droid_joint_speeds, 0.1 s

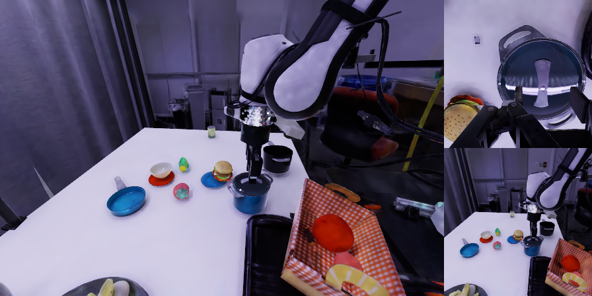R joints 0 15 -13 -140 8 156 -26, 474 -121 119, 1 -1 -100, -11 99 -1, 56. Camera 499 308 444, 12 -86 -49, -99 -13 -1

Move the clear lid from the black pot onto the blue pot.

[-0.02, -0.50, -0.01, 0.03, -0.33, -0.50, 0.24, 0.00]
